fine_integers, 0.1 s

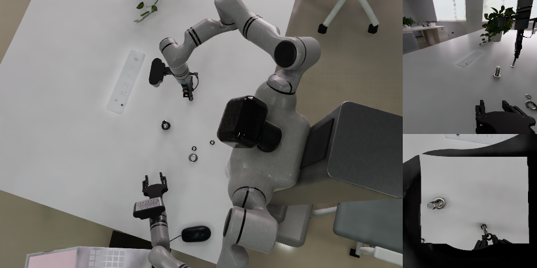R 291 -209 81, -15 -2 -99, 17 -98 0, 18. L 310 162 94, 42 -72 -54, -86 -50 0, 47. Camera 107 224 1288, 7 -23 -97, -95 -31 0
29092,-20863,8076,31104,2716,-2307,1759,31034,16215,9428,20870,-12000,11370,4708

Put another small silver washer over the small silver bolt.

28924,-20703,7657,31126,2773,-2417,776,31048,16227,9422,20886,-11999,11368,4818
